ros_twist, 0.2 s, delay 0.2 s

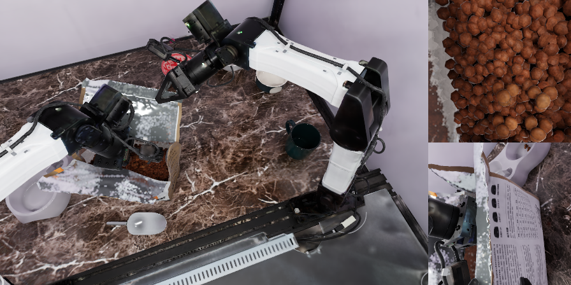R 321 -47 260, -4 85 -52, 65 -38 -66, 31. L 261 79 143, 13 -18 -98, -87 45 -20, 18. Camera -72 -34 790, 41 -15 -90, -32 -95 1

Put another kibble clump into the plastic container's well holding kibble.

right_twist: {linear: {x: 0.008, y: -0.007, z: -0.002}, angular: {x: 0.00, y: 0.02, z: -0.04}}
right_gripper: {position: 0.031}
left_twist: {linear: {x: 0.005, y: 0.055, z: 0.219}, angular: {x: -0.08, y: -0.07, z: 0.02}}
left_gripper: {position: 0.015}
